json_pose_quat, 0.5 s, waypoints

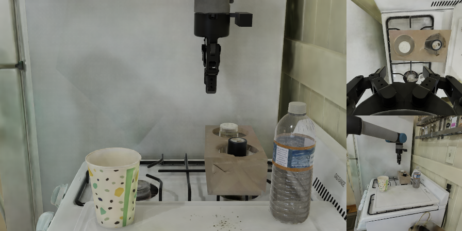R 636 312 236, -1 0 -100, -26 -97 0, 85. Camera 347 -569 429, 22 94 -27, 97 -23 0
{"arm": {"position": [0.636, 0.312, 0.236], "rotation": [0.001, -0.991, 0.131, 0.004], "gripper": 0.085}}

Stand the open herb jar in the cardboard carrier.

{"arm": {"position": [0.635, 0.312, 0.239], "rotation": [0.002, -0.991, 0.131, 0.003]}}
